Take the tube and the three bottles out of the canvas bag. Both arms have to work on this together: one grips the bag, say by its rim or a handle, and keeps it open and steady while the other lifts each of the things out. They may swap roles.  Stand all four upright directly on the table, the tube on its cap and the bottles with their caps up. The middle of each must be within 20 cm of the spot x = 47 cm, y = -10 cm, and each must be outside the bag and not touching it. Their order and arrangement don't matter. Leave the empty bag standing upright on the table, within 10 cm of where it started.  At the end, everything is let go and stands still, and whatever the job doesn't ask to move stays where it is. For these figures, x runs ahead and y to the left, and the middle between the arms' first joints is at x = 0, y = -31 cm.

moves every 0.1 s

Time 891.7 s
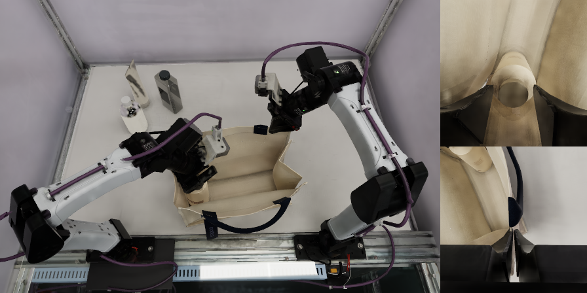C560 R531680363429571503517512598004 L483703339546587519541499409055

L499505501
L501502501
hold
hold
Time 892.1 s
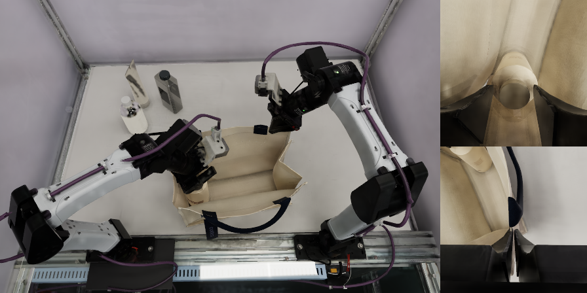C560 R531680363429571503517512598004 L483704339546587519541499409055

hold
hold
L500500499500500500460
L500500499500500500460
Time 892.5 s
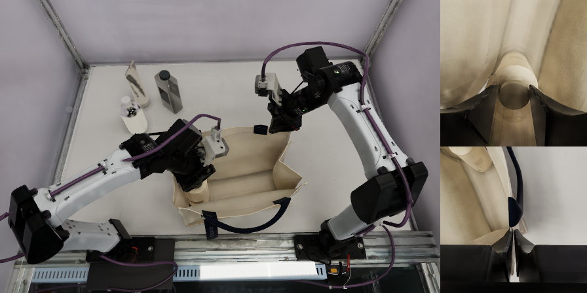C560 R531680363429571503517512598004 L483704339546587519541499409041

L500500499500500500460
L500500500500499501462
L500500500500499501462
L500500500500499501462
L502495501
L504491502
L509480503
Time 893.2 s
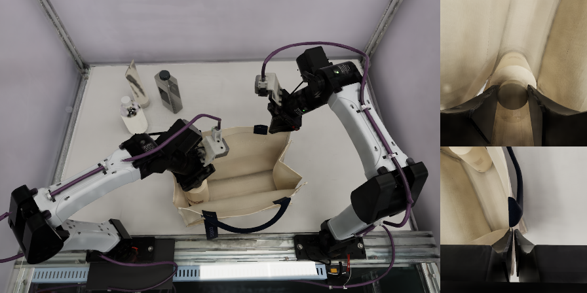C560 R531680363429571503517512598004 L483704339546587519541498409039

L514469504
L517453504
L519440505502498497490
L518430505503497496490
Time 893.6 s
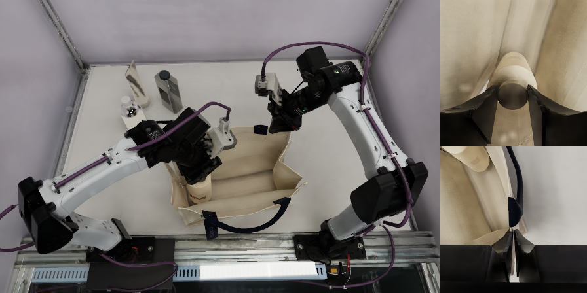C560 R531680363429571503517512598004 L487693340544588518541498409039

L515428504502496497490
L509428501502496497490
L505430499502496496490
L499429498504496492490
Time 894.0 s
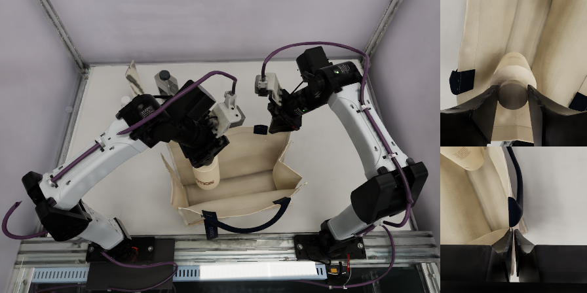C560 R531680363429571503517512598004 L492673342547586522543499410039

L497427497505496489490
L496425497507496485490
L496424498508496482490
L498431499508497482490
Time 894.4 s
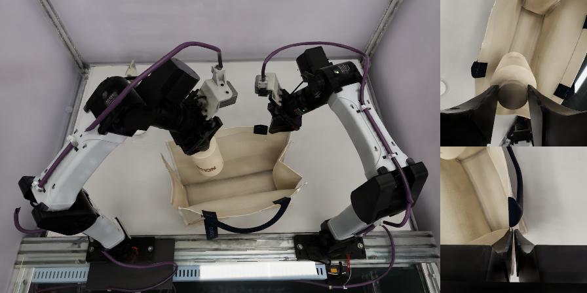C560 R531680363429571503517512598004 L491651341556578529545501411039

L499438500507497483490
L501449501506498485490
L503458501505499486490
L504471501503499489490
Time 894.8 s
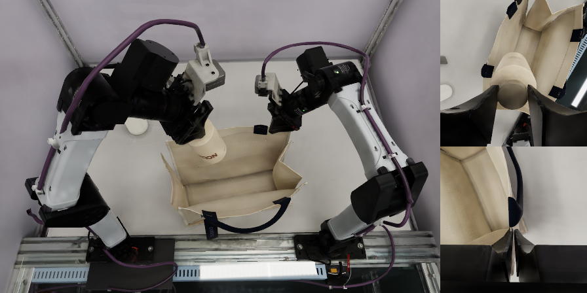C560 R531680363429571503517512598004 L490639341563570534547501412039

L504479501503500491490
L506483501503500492490
L507483502503500492490
L508482503504500491490
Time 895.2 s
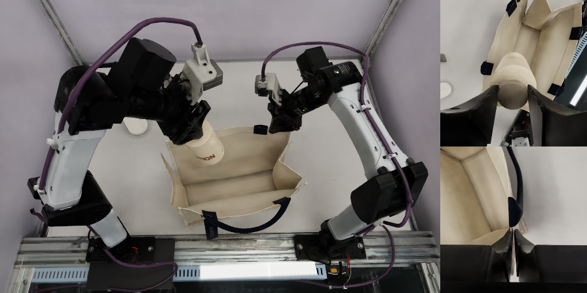C560 R531680363429571503517512598004 L489639341562571533547500412039

L509481504504500491490
L508482503504500491490
L507483503504500492490
L506489503503500494490
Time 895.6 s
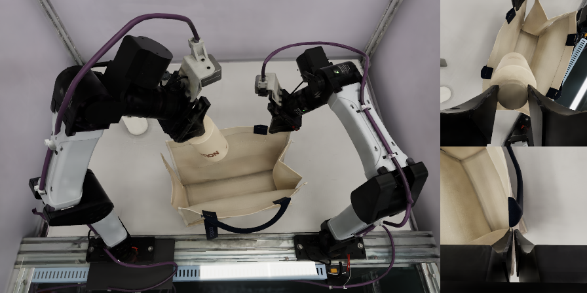C560 R531680363429571503517512598004 L490636341565568534547500412039

L504492503502500496490
L503495502502500497490
L501497501
hold
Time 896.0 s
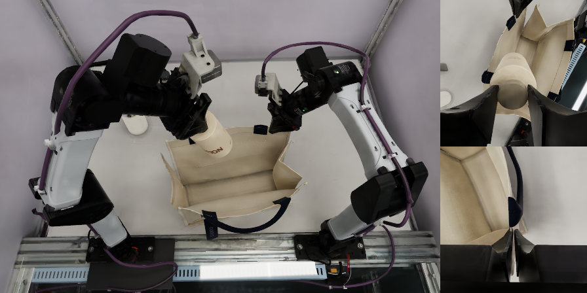C560 R531680363429571503517512598004 L492634342567565536547500412039

L498499499
L497500498
L496500498
L497500498
